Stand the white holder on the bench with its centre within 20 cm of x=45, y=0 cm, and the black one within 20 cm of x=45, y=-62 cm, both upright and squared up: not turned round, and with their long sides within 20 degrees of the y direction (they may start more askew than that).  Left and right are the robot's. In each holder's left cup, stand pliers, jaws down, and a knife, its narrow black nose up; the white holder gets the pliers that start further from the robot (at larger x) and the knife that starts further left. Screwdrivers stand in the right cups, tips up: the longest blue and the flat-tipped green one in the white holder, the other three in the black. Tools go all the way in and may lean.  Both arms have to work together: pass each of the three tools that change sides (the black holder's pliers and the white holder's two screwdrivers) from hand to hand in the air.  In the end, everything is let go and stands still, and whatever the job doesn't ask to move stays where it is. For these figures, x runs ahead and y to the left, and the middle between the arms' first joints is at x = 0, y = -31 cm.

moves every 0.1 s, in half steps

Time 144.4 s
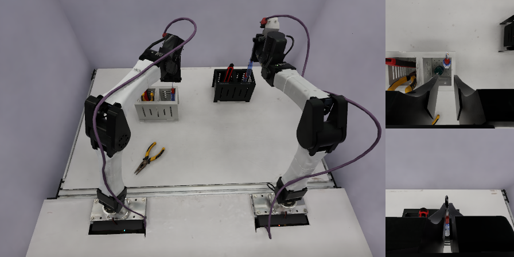C558 R567642441496519598600498505004 L480659410499572570600500501024

R509464510516502503497
R508468508514502503497
R504476504510502503497
R500484502506500502497
R500488500
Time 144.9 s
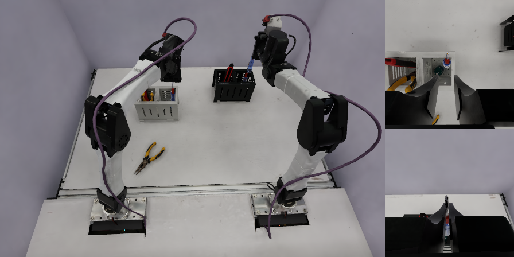C558 R568639442496514599600499504004 L480659410499572570600500501024

R500490500
R500490500
R500490500
R500490500
R500490500
R500490500
R500492500
R500494500
R500496498
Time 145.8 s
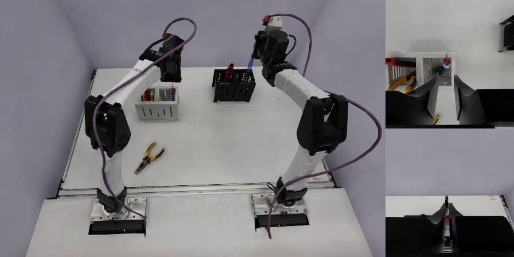C558 R568639442496513599600499504004 L480659410499572570600500501024

R502496498
hold
R502504498 L493502488
R502512498 L489504475
R502530498 L479512449494504502507
R502544498 L472504427492508502507
R502542498 L474486431496508500505
R504550498 L474486425494514498508
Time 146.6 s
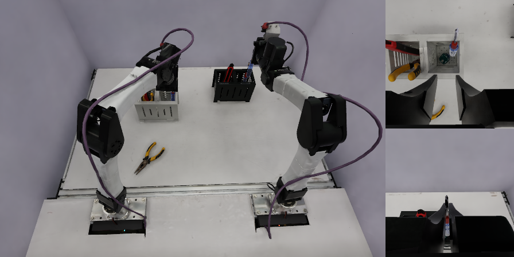C558 R568645441496514599600499504004 L476664401497576565600503500031

R506554496 L474500423488518501508
R508564496 L469520412480522503506
R506548498 L476518435482516503500
R504548500 L472522431480516505507
R504546500506500502497 L470524426478518505507
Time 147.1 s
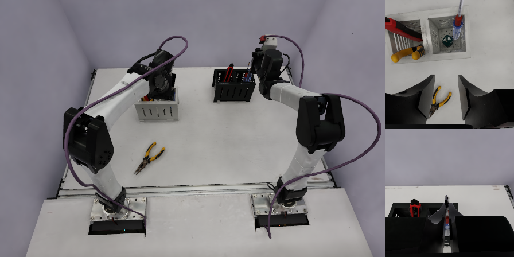C558 R569657439496515599600499504004 L472666389502581559600504491042

R506556496506500502497 L463534406474520505505
R506548498 L468522424480516505500
R504544500 L470520424480516503506
R500534504 L472526423480518503506
R498540502 L465540408474520505505
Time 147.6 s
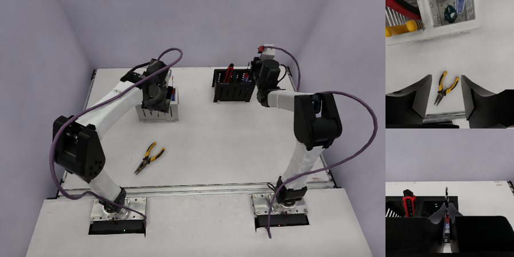C558 R570665438497514599600499504004 L468670378503586551599505484049

R500536502 L470530424478516505500
R500534502 L470526424480516505506
R500522504 L470530422478518503506
R500520504 L463542406474520505500
R500520502 L470530426478516503500
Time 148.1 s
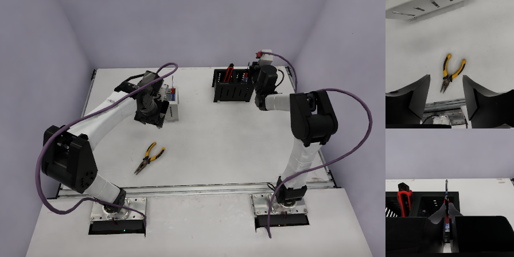C558 R570672439496513599600499504004 L462677363504592539596507474055

R500522500 L472530425478516503500
R500516500 L472534421476518503500
R500512502 L465546406470520506500
R500512500 L462550398464524508500
R500512500 L464548398462526508500
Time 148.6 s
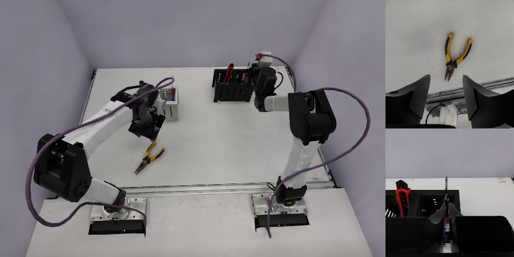C558 R570673439496512599600500504004 L456684351503596527593507465055

R500512500 L469544410466524506500
R500510500498500500520 L469546414462526506500
R500510500498500500520 L471546419460528508500
R500498494494500500518 L476552433460526506500
R499488486490500499500 L483562441462524506500
